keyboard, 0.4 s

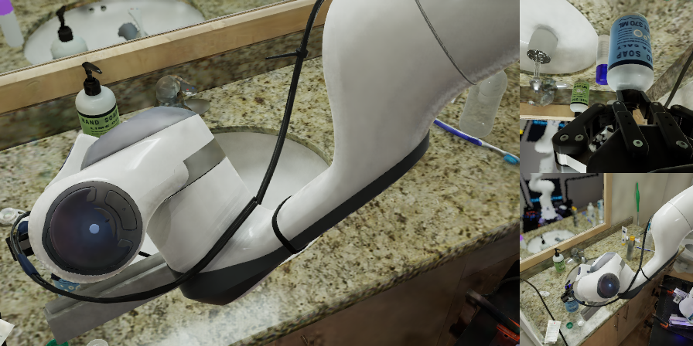R -240 588 497, -35 71 61, -86 1 -51, 27. Camera 771, 0 71 71, 100 0 0

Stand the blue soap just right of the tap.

> d72 r9 w61 e9 x27
